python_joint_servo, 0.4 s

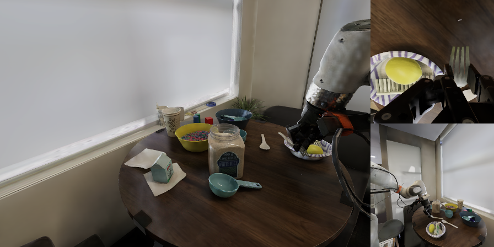R joints 15 -31 -5 -152 -22 131 65, 421 31 77, 24 -19 -95, 64 77 1, 24. Camera 293 622 393, 68 -62 -38, -70 -71 -8
arm.servo_j([0.266, -0.536, -0.081, -2.647, -0.388, 2.280, 1.126])
arm.gripper.move(0.024)

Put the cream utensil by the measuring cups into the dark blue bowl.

arm.servo_j([0.283, -0.528, -0.078, -2.609, -0.347, 2.235, 1.087])
arm.gripper.move(0.000)
